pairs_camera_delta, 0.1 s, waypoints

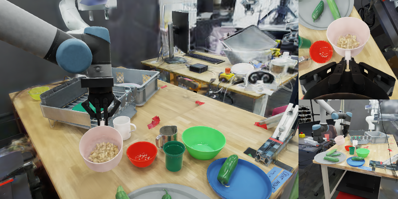R -154 80 682, 2 98 18, -99 5 -12, 6. Camera 521, -5 -90 -42

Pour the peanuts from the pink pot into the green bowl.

position x=-2 y=-35 z=-15 rotation rx=+11.6 ry=-5.2 rz=-0.7 grip=-6
